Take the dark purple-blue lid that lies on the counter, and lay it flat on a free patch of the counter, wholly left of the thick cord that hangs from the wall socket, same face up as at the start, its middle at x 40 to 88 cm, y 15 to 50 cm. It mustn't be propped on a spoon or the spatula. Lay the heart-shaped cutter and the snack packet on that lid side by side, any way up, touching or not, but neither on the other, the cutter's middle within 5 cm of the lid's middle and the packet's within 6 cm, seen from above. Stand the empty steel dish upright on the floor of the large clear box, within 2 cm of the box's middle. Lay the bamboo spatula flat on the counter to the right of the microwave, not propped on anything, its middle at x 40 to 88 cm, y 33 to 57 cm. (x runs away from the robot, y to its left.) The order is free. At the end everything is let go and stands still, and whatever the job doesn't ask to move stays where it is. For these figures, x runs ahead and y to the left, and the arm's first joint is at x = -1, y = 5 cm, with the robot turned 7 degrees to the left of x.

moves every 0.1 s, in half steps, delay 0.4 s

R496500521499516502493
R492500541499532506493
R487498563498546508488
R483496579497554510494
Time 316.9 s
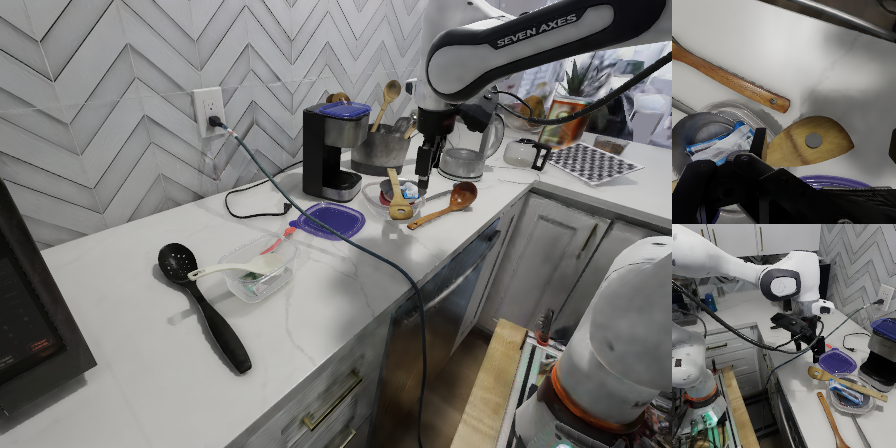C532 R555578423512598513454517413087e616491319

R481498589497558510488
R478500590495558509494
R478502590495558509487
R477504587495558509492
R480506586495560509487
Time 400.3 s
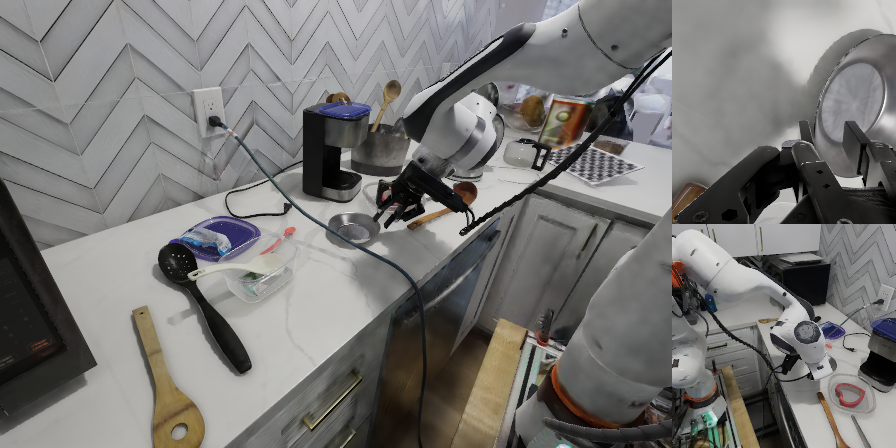C532 R534609431452588502412452505029e601491335

R497450591513502466500
R491472586509502469500
R489490591509500469500
R489500591509500471500
R486504587507500474500
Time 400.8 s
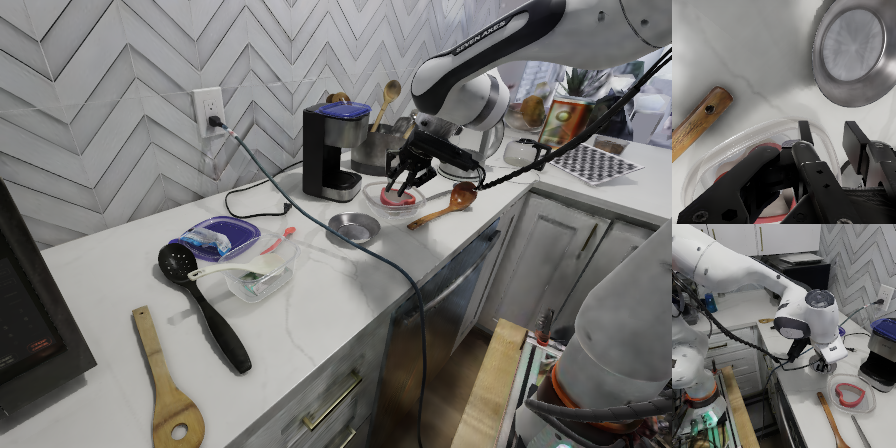C532 R540591443470595511405469503029e602490333

R485504567505500482500
R483510554504498484500
R485516542505498487500
R485518533504498488500
R484516526503498490500
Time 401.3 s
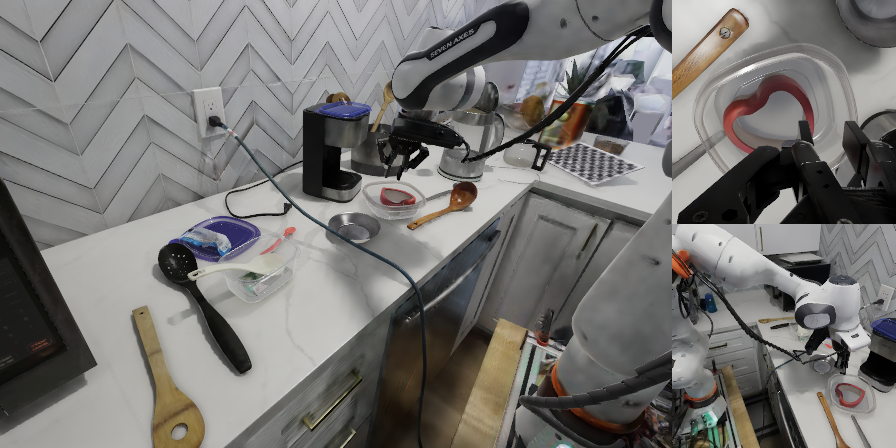C532 R541590459489598517401488503029e595492343

R483514523502498492500
R483510520504498493500
R482510518503498495500
R481508515503496495500
R482508513503496495500
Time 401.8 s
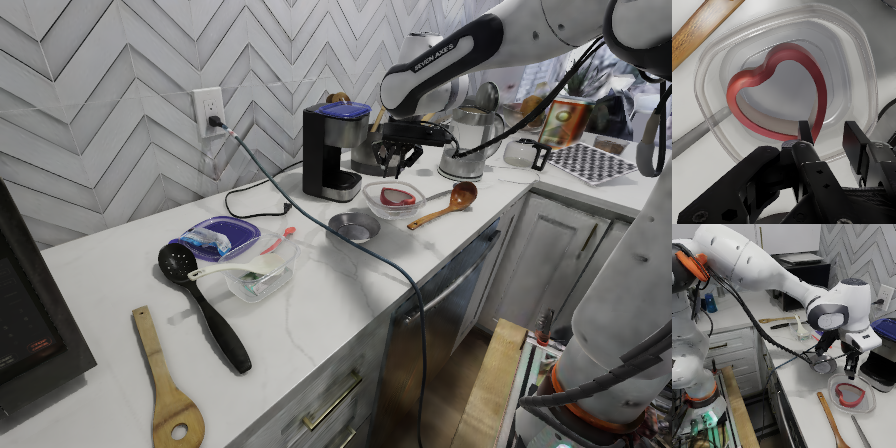C532 R541594465497598519400496504029e591494349

R480506508
R480502503
R478500500
R479498498
R479496498
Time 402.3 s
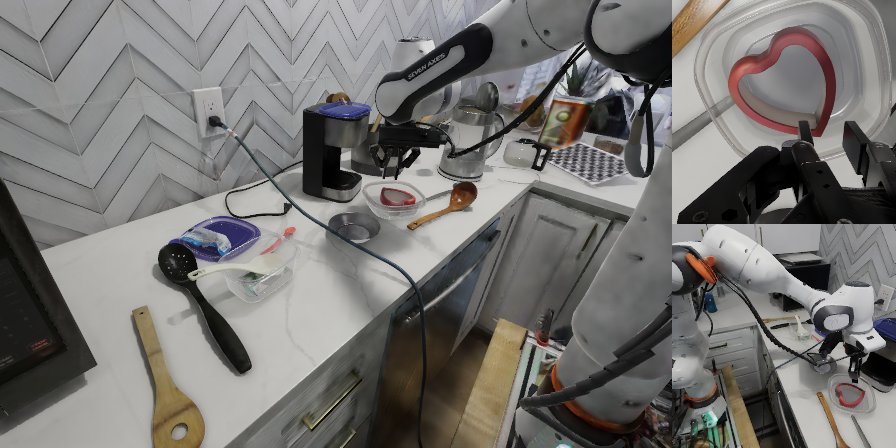C532 R542596468502598520400501504029e589495351

R479496496
R483498498
R489500499
R496500500
hold
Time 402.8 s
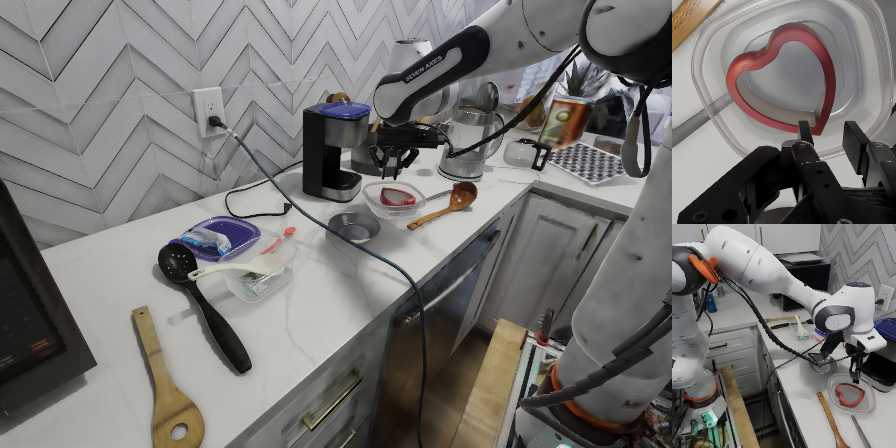C532 R540596468501598521400501503029e589496352

hold
hold
hold
hold
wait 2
R497526496499496502500
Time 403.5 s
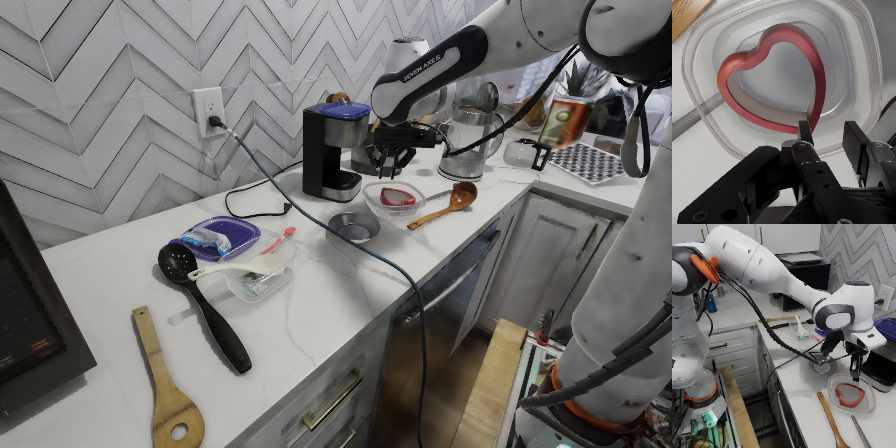C532 R539596468501598521400501502029e588496353

R498548495499492502500
R498550495499492502500
R499556493501492503500
R499550493501492503500
R499546493501494503500
R500538491501494503500
R501532494503494504500
R501528494503494504500
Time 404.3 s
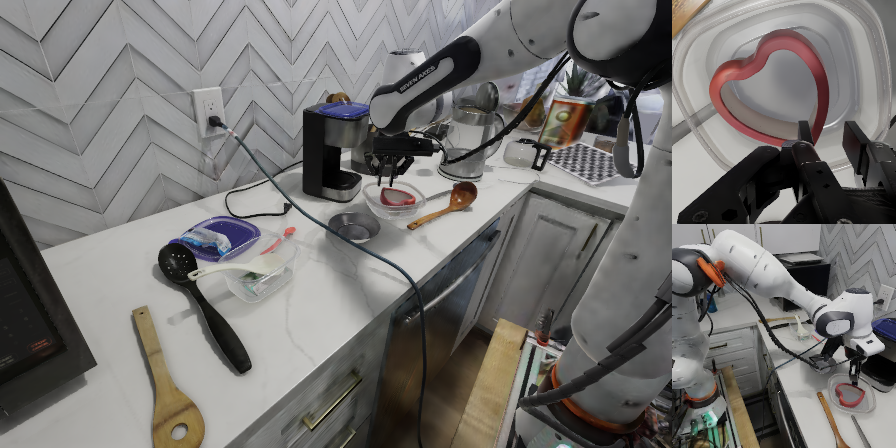C532 R539604468502598520400502500029e586497355

R502524492503494504500
R502524492501494503500
R502524492501496503500
R502520492
R501514494503496504500
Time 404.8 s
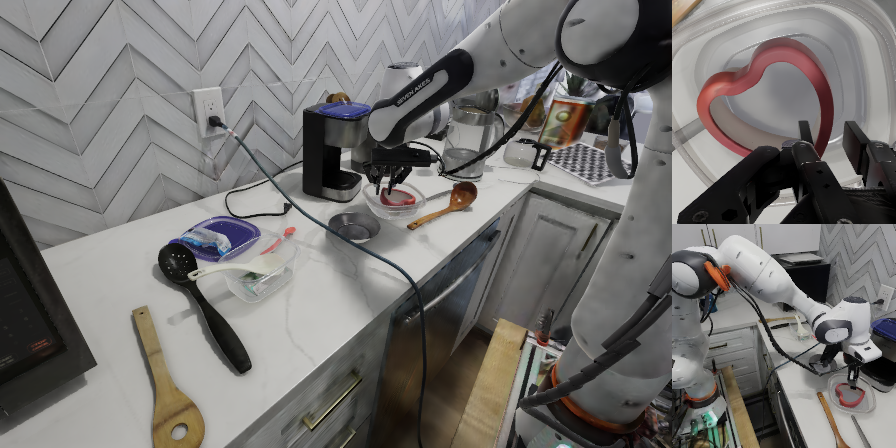C532 R538609468501598520400501500029e585498357

R501508494503496504500
R502506492
R502504492
R502504492501496503471
R503502490501496503471
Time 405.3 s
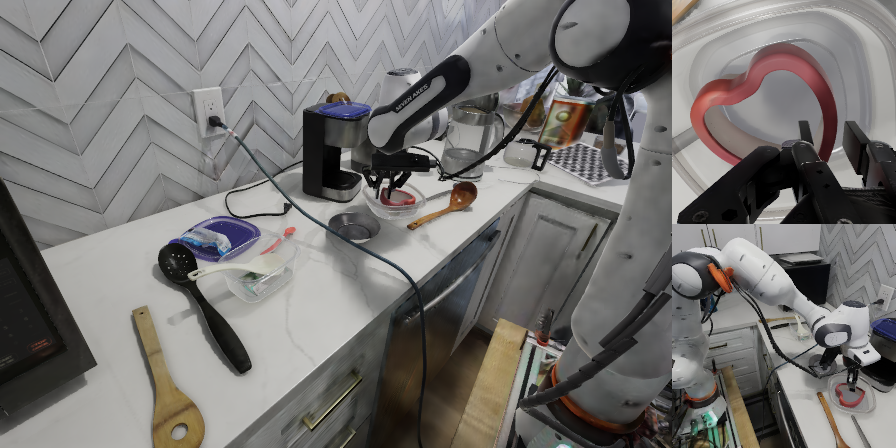C532 R538611468501598520400502499029e585499358

R504500493501498503474
R504496493501498503484
R503496495500500500487
R503496495500500500487
R501496498500500500487
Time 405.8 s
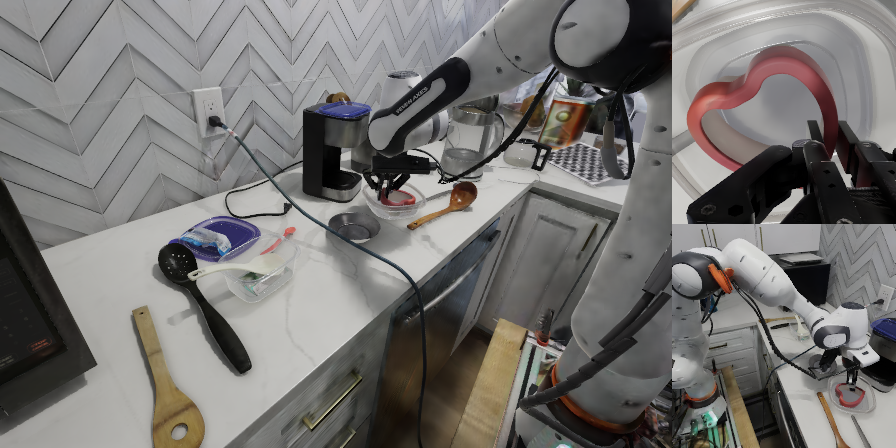C532 R538612468500598521400501498013e585499358

hold
hold
hold
hold
hold
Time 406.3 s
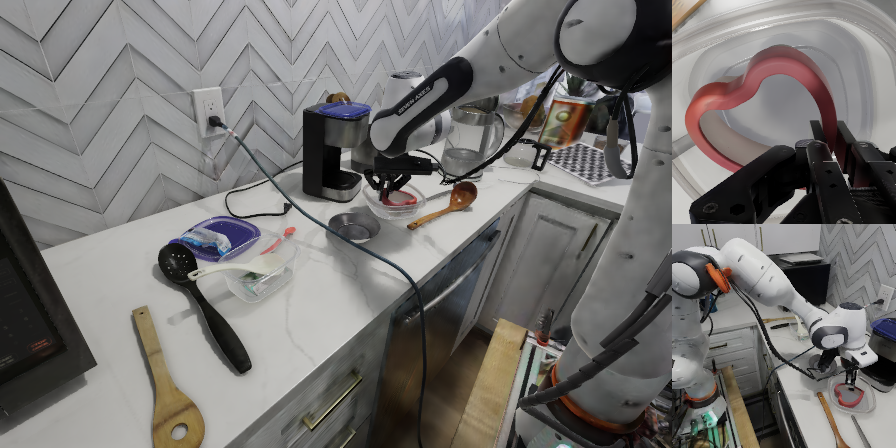C532 R539612467500598521400500497013e586498357

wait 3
R500472500
R500444500
R498406499
R495378497
R495402497
R496440495
R496478495
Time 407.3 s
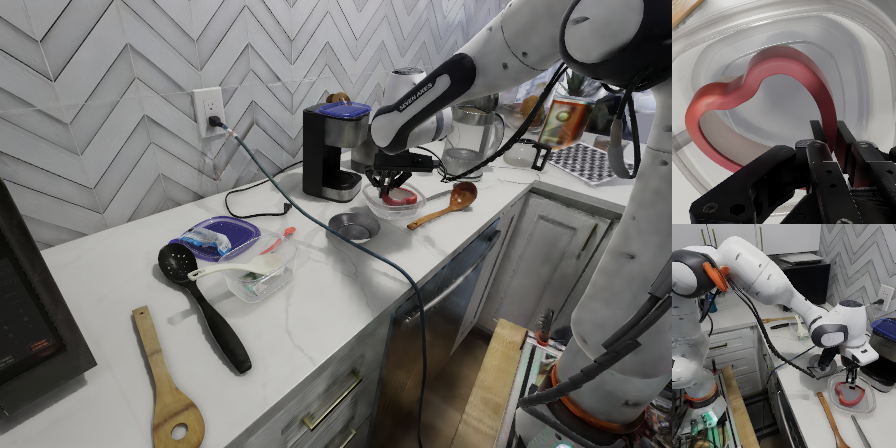C532 R539605467499598522400500497013e587497354

R496502498
R496508500
R495508502
R495506504
R496502507
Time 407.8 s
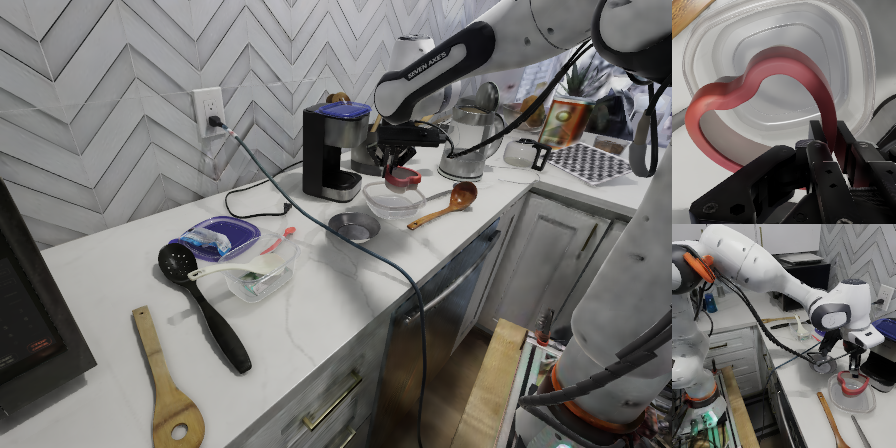C532 R539594467498597522400499497013e590495350

R498500508
R499498506
R498498504
hold
hold
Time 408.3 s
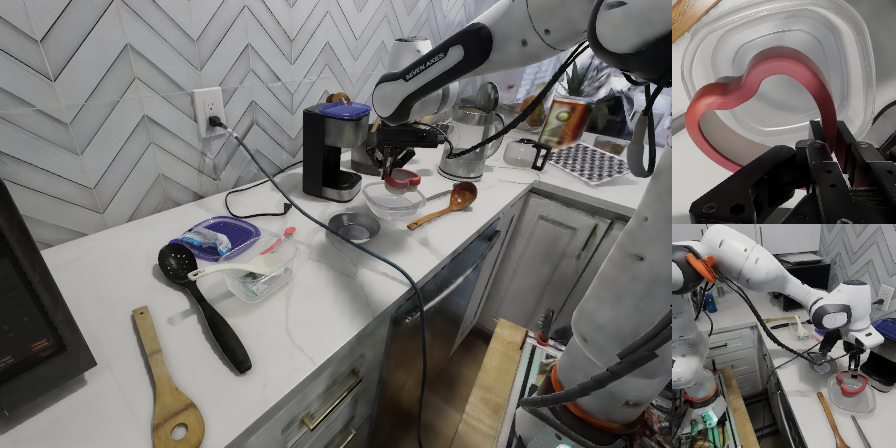C532 R538595467500598521400500497013e589495351

hold
hold
R478488486500498500490
R454476471500494500490
R436466462500492500490
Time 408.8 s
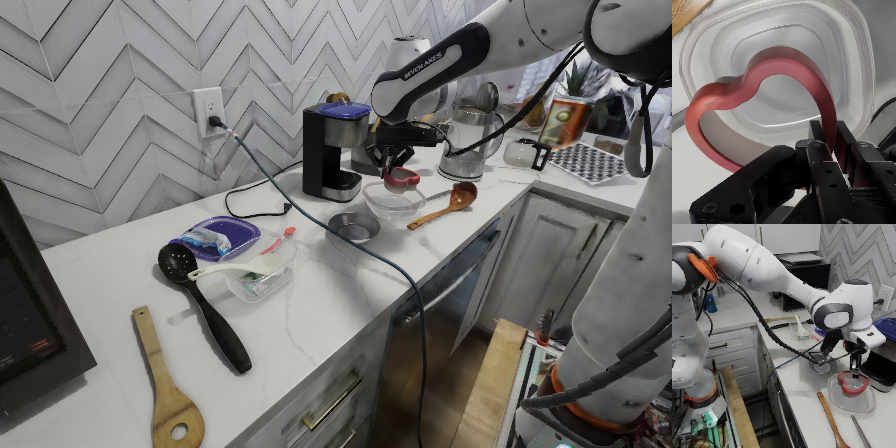C532 R538595467500598521400500497013e588495351

R426462452500490500490
R424460447500492500490
R428462447502492501490
R429462445502492501490
R431464446503492499490
R436466446501492498490
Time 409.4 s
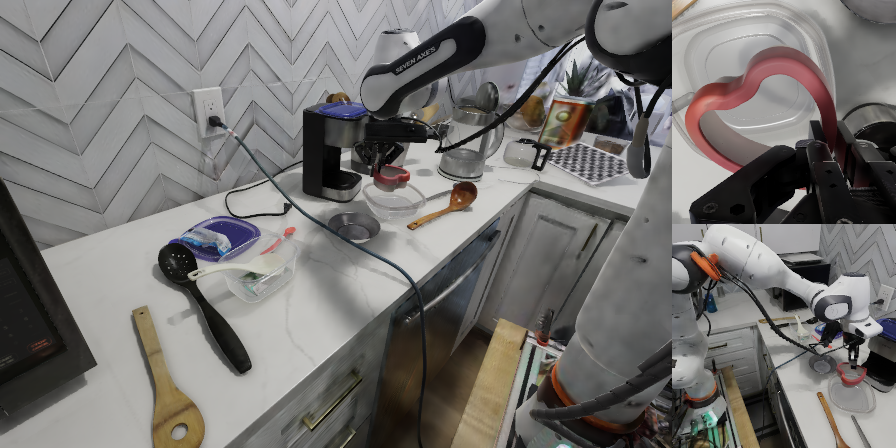C532 R527591462498598520400500491013e587495349

R434466445501492498490
R433466447504490497490
R436468449504492497490
R435468448504492497490
R436470449504492497490
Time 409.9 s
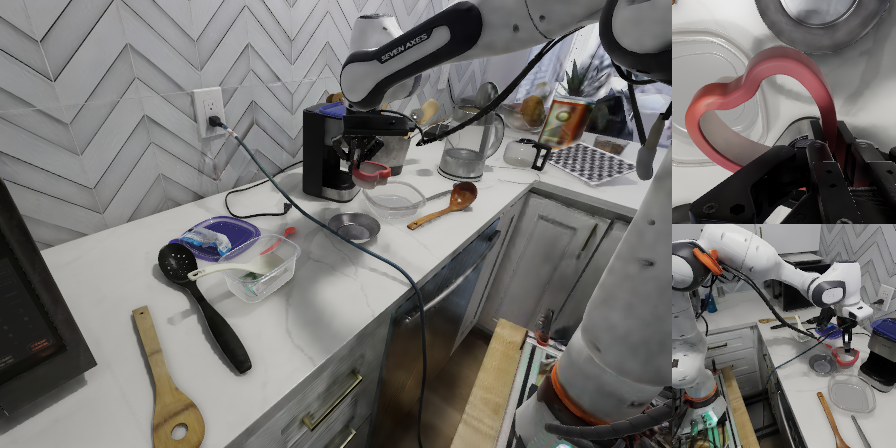C532 R512585452496598519401499484013e586495347

R437470451504492497490
R435472452505492496490
R432474453505492496490
R432476458506492497490
R430480461506492497490
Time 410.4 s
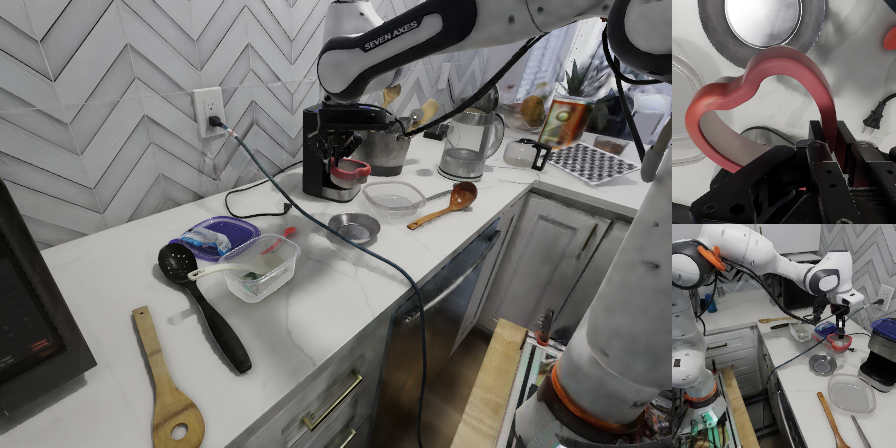C532 R496580440494598518403498477013e584495345

R426484464506490497490
R427486467506492497490
R425490467505492496490
R419492469505492496490
R420492472506492497490
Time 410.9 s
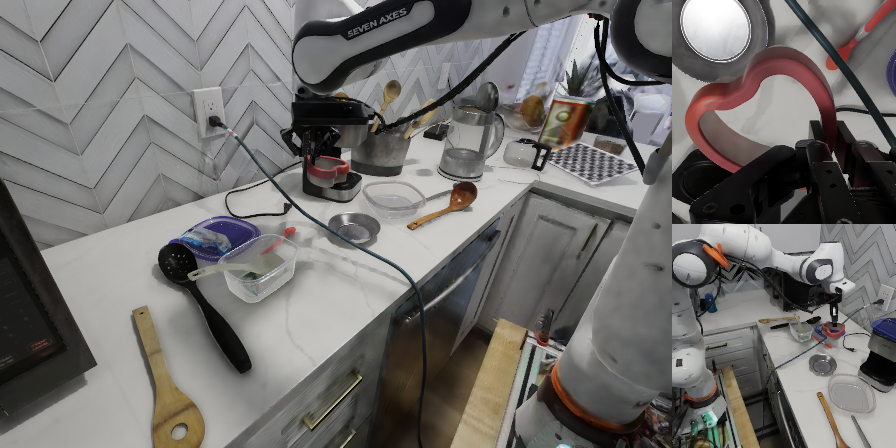C532 R482576429492598517405497470013e581495344

R415498476506492497490
R412502479506492497490
R412504483506492497490
R408512490506492497490
R407518497506492497490
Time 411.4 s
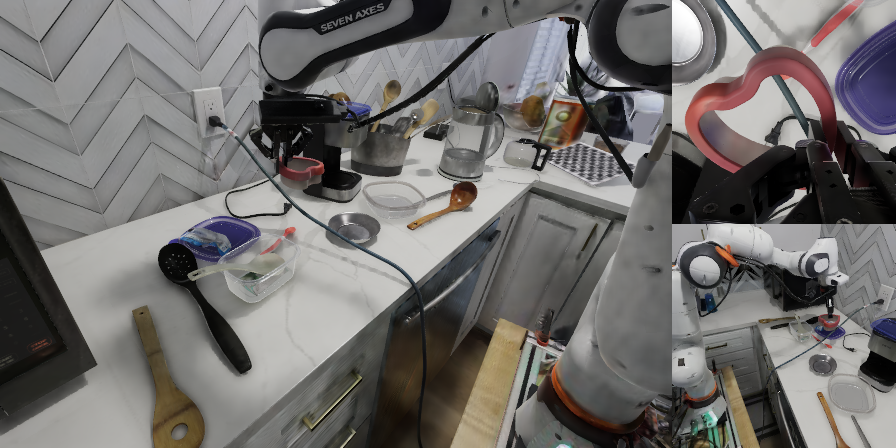C532 R469574421491598517407498464013e575498346

R407520501506492497490
R406530512505492498490
R406536521505492498490
R410540525505492498490
R414548534505492498490
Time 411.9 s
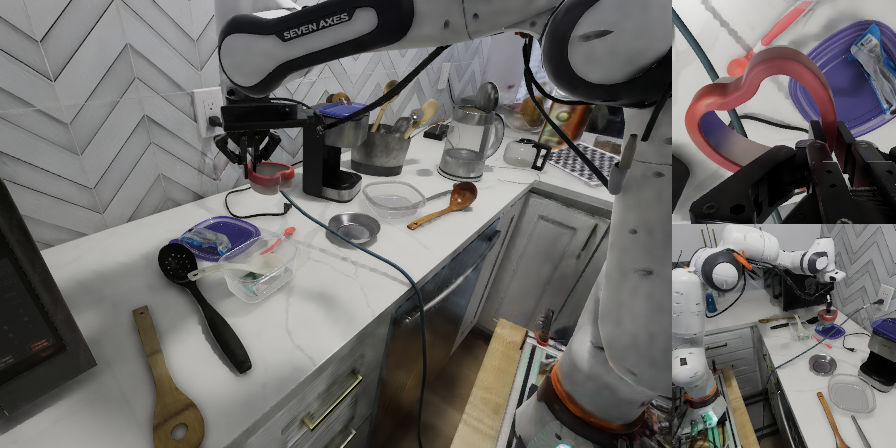C532 R453577416491598516410499457013e566503349

R416554540505490498490
R421554542504488500490
R435564543504488500490
R449572541504490500490
R461572536506492501490
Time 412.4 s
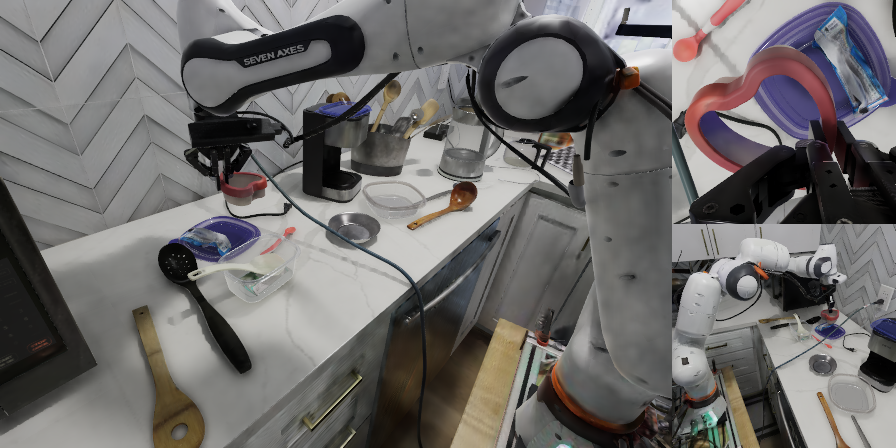C532 R437586417490598516412499452013e553515355

R471550530506494501490
R476540524508494502490
R483532520507496504490
R485530519507496504490
R490528520507496504490
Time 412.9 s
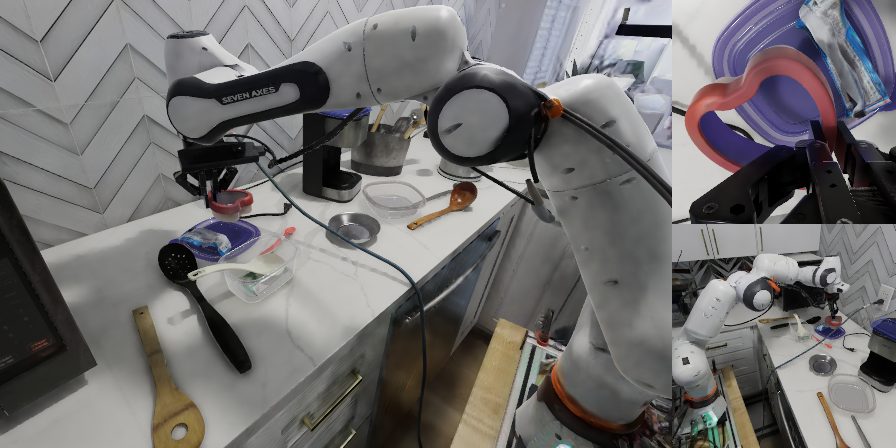C532 R430599421491599514414500449013e546525359

R493526519507496504490
R495522518508496502490
R498520517508498502490
R499518515508498502490
R499518515507498504490
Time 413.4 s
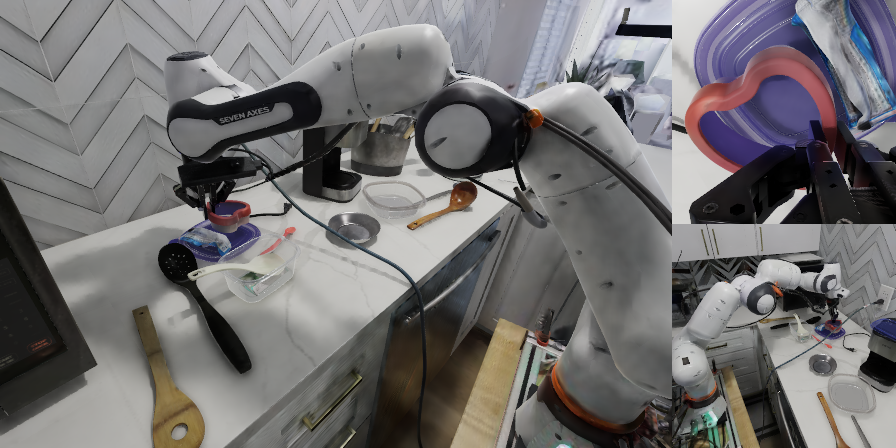C532 R429606421491599514415499448013e543528361

R499516515507498504490
R502512514508498502490
R503506515508498502490
R504502513508498502490
R504500513508498502490
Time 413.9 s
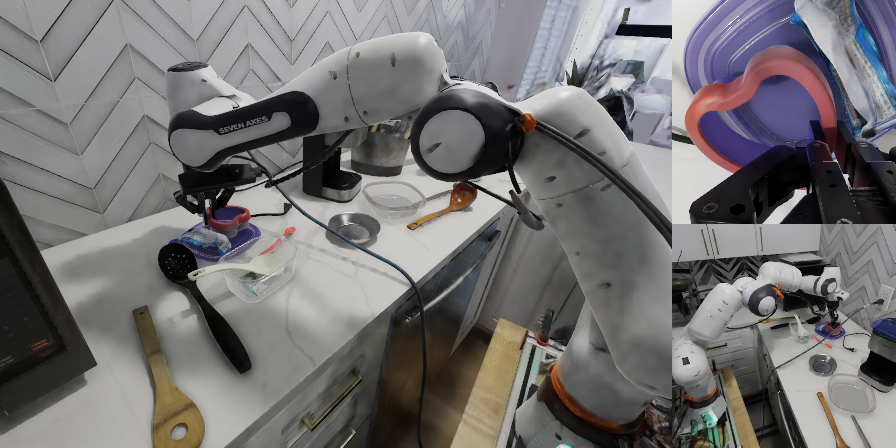C532 R428610421490598514415499448013e543530361

R504500513508498502490
R504500513508498502490
R506500510
R508498506
R508496502
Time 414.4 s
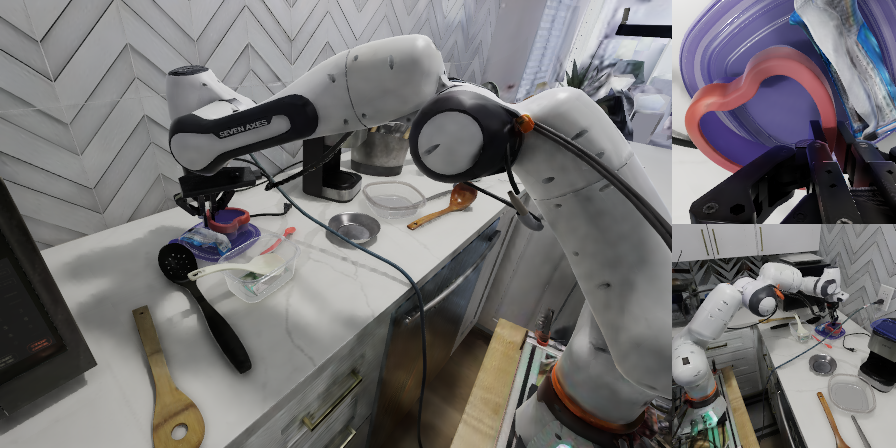C532 R428610422490598515415500447013e542530361

R508496502
R506496501
R503496499
hold
R497498496
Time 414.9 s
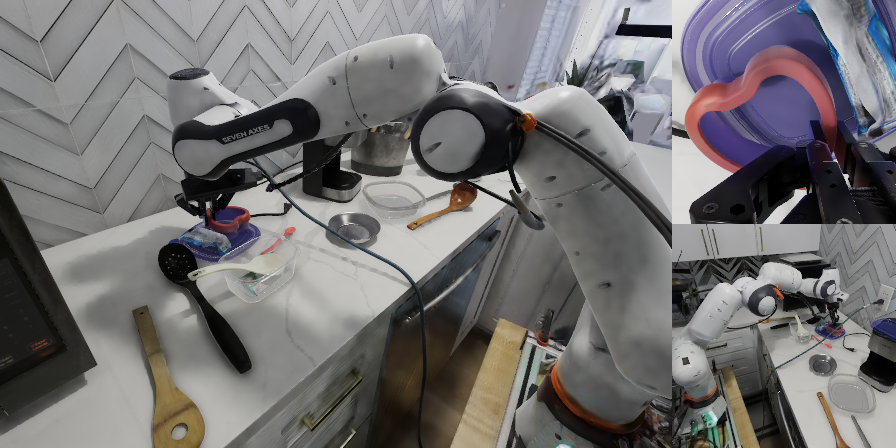C532 R428611423489598518416501446013e543529361

hold
hold
hold
hold
hold
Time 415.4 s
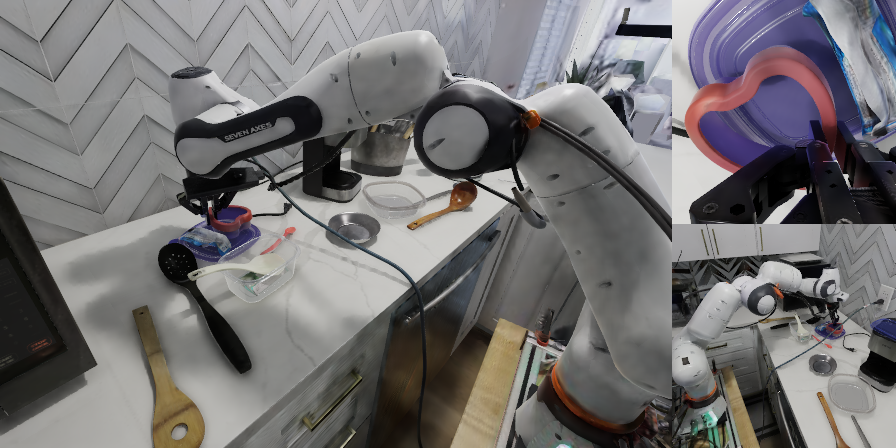C532 R429610423489598518415501447013e543529361

hold
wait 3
R499502502500500500514
R499502502500500500513
R499502502500500500513
R499502502500500500505
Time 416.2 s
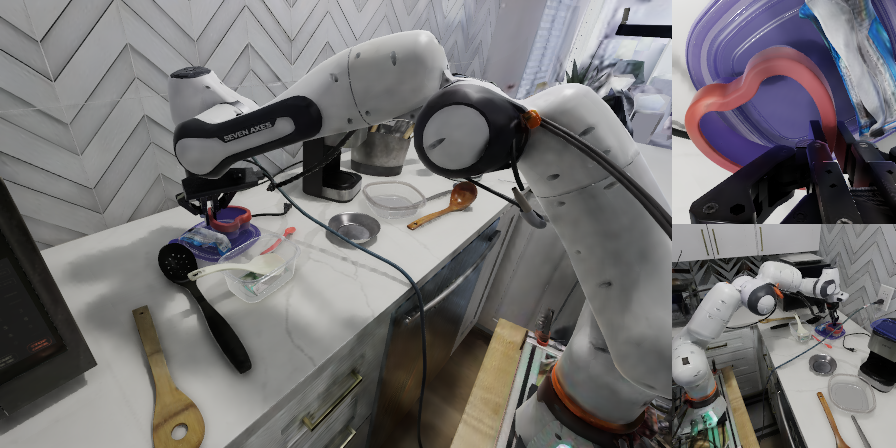C532 R428610423489598518415501447013e543529361

hold
hold
hold
hold
hold
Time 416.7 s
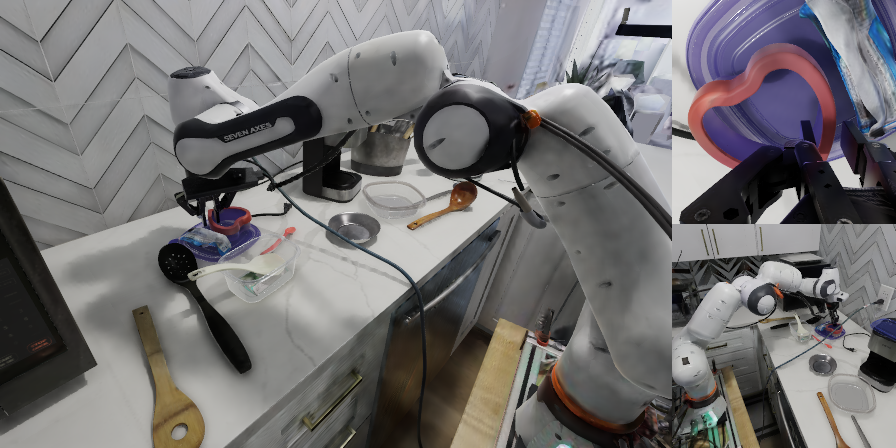C532 R428610423489598518415501447026e544528361

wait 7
R497470501
R497442501
R520414497498506504500
R546396490495512504500
R578410484492516507500
R603434475486520509500
R617460466486522509500
R623478463487522511500
R627488460487524511500
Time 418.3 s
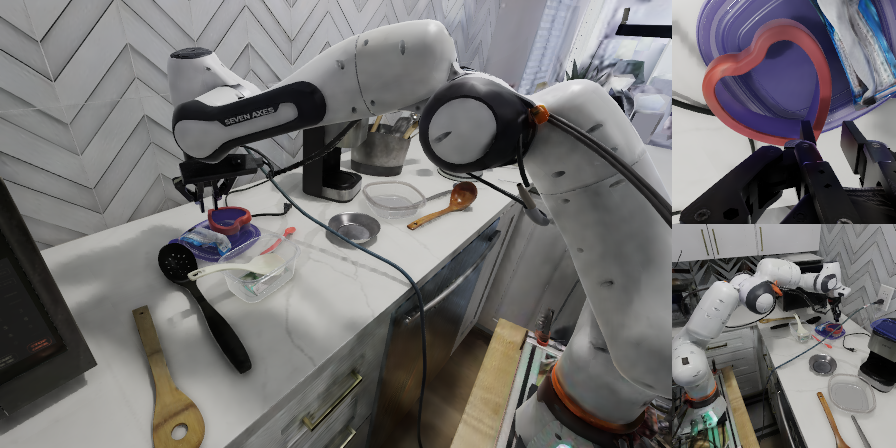C532 R431597426486597520413497451026e548522359

R626490457489522512500
R630492459488524514500
R631492460488524514500
R629492464490524515500
R630494467490526515500
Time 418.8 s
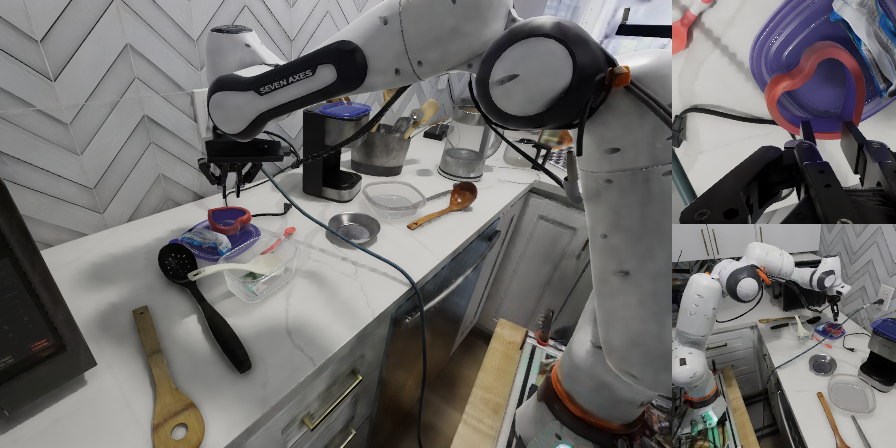C532 R445592425482597517408490462026e560509355

R629496468490526515500
R626498471490526515500
R626500475492526516500
R625504477492526516500
R621506480492524516500
